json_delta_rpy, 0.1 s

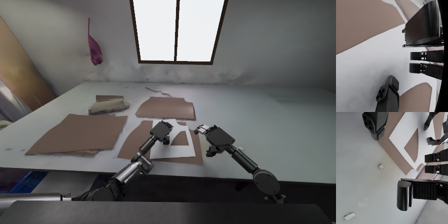R 463 -238 106, 25 12 -96, -96 -6 -26, 124, tips -60 -28 152, -102 -169 146, -78 -190 142, -6 -90 64. L 584 12 28, 16 -7 -98, 97 -15 17, 42, tips -58 83 128, -62 130 122, -41 157 128, -11 105 33. Base. Camera 52 -1 666, 79 0 -61, 1 -100 1

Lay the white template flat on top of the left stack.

{"left": {"position": {"x": 0.9, "y": -0.4, "z": -0.1}, "rotation": {"roll": -0.2, "pitch": -0.7, "yaw": 0.0}, "grip": 0.35, "thumb": {"thumb_x": 1.0, "thumb_y": 0.4, "thumb_z": -0.8}}}
